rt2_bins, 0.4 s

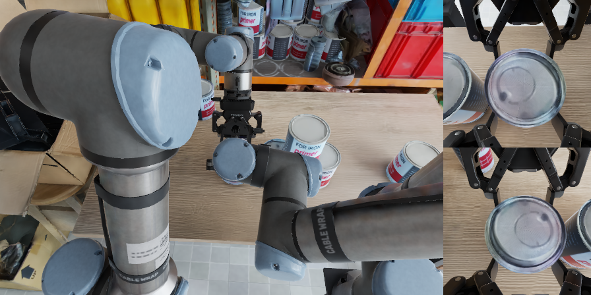R 316 11 91, 50 0 -87, 0 -100 0, 77. L 398 11 91, -50 0 -87, 0 100 0, 77. Camera -109 4 754, 60 6 -80, 6 -100 -3

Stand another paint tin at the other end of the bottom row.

0 126 128 126 128 128 128 34 131 128 127 128 127 128 33
